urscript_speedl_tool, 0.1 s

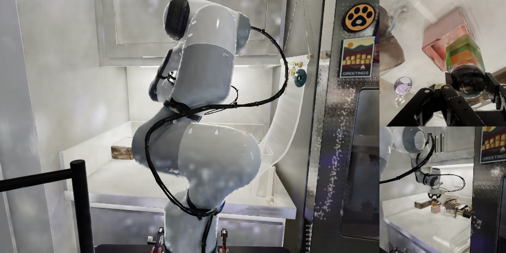R -116 276 1096, -28 90 33, -78 -1 -63, 45. Camera 414, 0 21 98, 100 0 0

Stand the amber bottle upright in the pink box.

speedl(in_tool([-0.006, -0.005, -0.005, 0.02, 0.00, -0.02]), a=5)
rq_move(240)
